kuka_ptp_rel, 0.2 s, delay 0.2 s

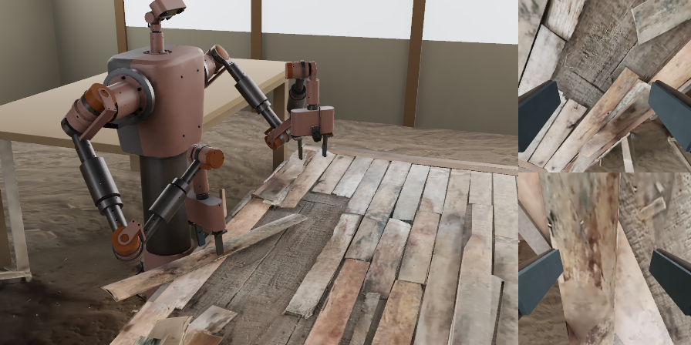R joints 134 -65 -135 -121 56 119 5, 264 -224 52, 9 8 -99, 88 -46 4, 78. L joints -132 -91 129 -112 -38 139 -9, 441 239 209, 3 0 -100, -81 -59 -3, 78. Camera 943 -1679 864, -32 88 -34, 94 34 0

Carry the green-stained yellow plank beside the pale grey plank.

R: PTP_REL {A1 0.20, A2 0.06, A3 -0.08, A4 -0.13, A5 0.22, A6 -0.09, A7 0.21}
